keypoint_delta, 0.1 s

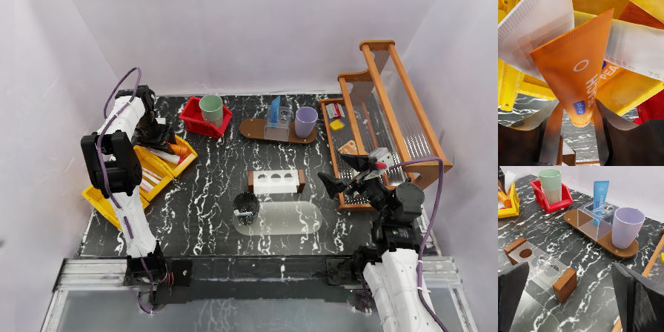R 223 622 369, -60 -5 80, 80 1 60, 90. L -303 772 542, 0 100 3, 15 -3 99, 29. Camera 849, -2 86 51, 100 2 0

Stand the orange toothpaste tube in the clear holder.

R500500500496501497504500503 L504457497494502471502500528
